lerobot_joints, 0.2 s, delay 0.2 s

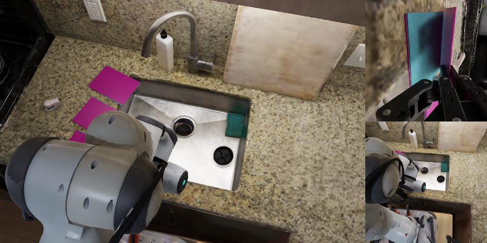R joints -21 3 13 -166 98 116 -77, 339 154 47, 31 85 -42, 15 39 91, 2. Camera -3 -165 1023, 46 5 -89, 12 -99 0
{"j1.pos": -21.3, "j2.pos": 2.5, "j3.pos": 13.3, "j4.pos": -166.3, "j5.pos": 97.7, "j6.pos": 116.0, "j7.pos": -77.0, "grip.pos": 3}

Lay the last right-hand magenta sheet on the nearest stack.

{"j1.pos": -22.1, "j2.pos": 4.6, "j3.pos": 12.4, "j4.pos": -165.0, "j5.pos": 95.5, "j6.pos": 116.3, "j7.pos": -78.4, "grip.pos": 0}
